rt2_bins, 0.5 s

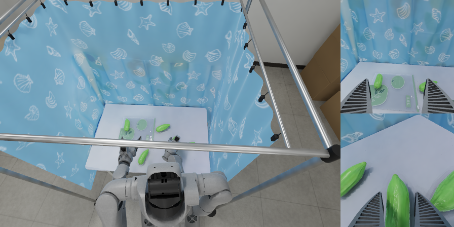R 473 -79 44, 62 -17 -77, -49 -85 -21, 73. L 396 235 308, 90 -4 -43, -3 -100 2, 119. Camera -143 -28 1417, 55 -1 -84, -6 -100 -2

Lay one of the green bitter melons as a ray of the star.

0 129 128 126 127 129 127 133 128 128 128 128 128 128 2
